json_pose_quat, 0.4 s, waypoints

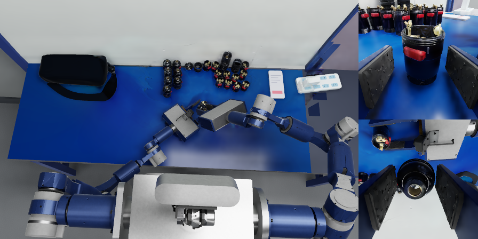R 403 -52 181, 40 47 -79, -57 80 18, 40. L 472 -58 21, 66 -72 -21, -73 -68 0, 54. Camera 1 37 1297, 30 0 -95, 5 -100 1
{"right": {"position": [0.403, -0.052, 0.181], "rotation": [0.273, -0.260, 0.909, 0.180], "gripper": 0.040}, "left": {"position": [0.472, -0.058, 0.021], "rotation": [0.252, 0.714, -0.311, 0.574], "gripper": 0.054}}

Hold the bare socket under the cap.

{"right": {"rotation": [0.300, -0.420, 0.847, 0.126], "gripper": 0.000}, "left": {"position": [0.474, -0.061, 0.022], "rotation": [0.255, 0.713, -0.313, 0.573], "gripper": 0.012}}
